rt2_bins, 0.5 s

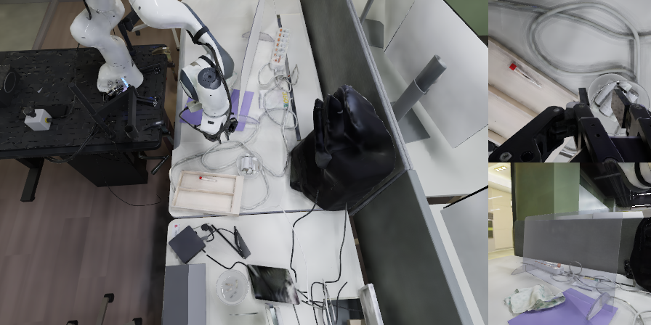R 466 -465 206, 4 2 -100, 90 43 5, 30. Camera 507 -1047 1150, 3 45 -89, 100 -7 0

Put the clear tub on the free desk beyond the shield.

0 145 109 100 132 121 99 169
